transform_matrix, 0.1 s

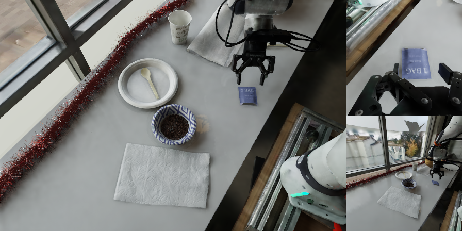R 288 -200 40, -36 62 -69, 86 51 0, 78. Camera 260 346 735, 25 -37 -90, -84 -55 0
matrix: -0.355 0.861 -0.365 0.288 0.597 0.509 0.620 -0.200 0.720 0.002 -0.694 0.040; gripper: 0.078

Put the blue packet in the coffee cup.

matrix: -0.359 0.860 -0.362 0.289 0.606 0.510 0.610 -0.203 0.710 0.000 -0.704 0.022
